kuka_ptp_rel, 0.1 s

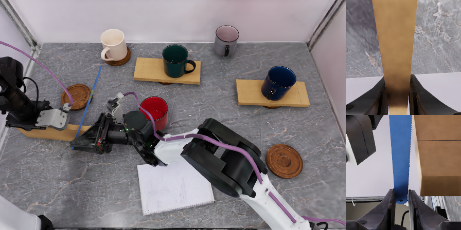R joints 55 142 84 58 -29 90, 256 265 110, 10 99 0, -1 0 -100, 12. L joints 15 103 77 -63 0 110, 322 425 84, 2 2 -100, -99 10 -1, 16. Camera 1 -5 718, 49 0 -87, 0 -100 -1

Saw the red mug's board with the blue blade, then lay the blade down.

R: PTP_REL {A1 -0.01, A2 0.01, A3 0.05, A4 0.00, A5 -0.04, A6 0.00}
R: GRIP(0.0)
L: GRIP(0.0)
